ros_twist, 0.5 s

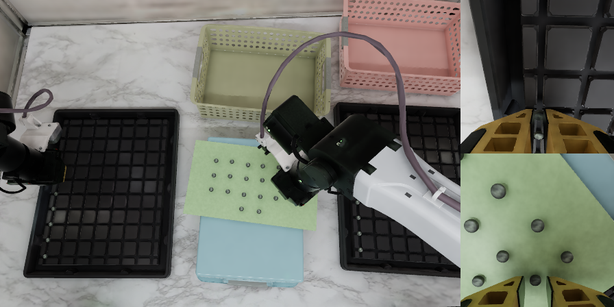R 281 -83 103, 9 7 -99, 62 -79 0, 18. L 325 412 36, 1 1 -100, -2 -100 -1, 7. Camera 145 32 694, 32 0 -95, -3 -100 -1

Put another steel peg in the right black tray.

right_twist: {linear: {x: 0.001, y: 0.001, z: 0.003}, angular: {x: 0.01, y: -0.01, z: 0.01}}
right_gripper: {position: 0.018}
left_twist: {linear: {x: 0.000, y: 0.000, z: 0.001}, angular: {x: 0.00, y: 0.00, z: 0.00}}
left_gripper: {position: 0.002}
